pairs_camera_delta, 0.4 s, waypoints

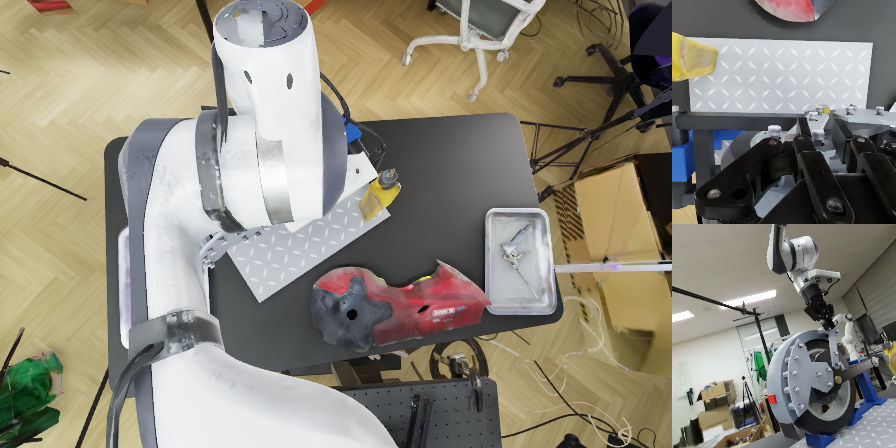R -73 -51 561, -4 30 95, -82 53 -20, 25. Camera 904, 13 -17 -98

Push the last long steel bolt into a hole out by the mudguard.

position x=+22 y=+35 z=-6 rotation rx=+2.6 ry=-1.9 rz=+0.6 grip=-1
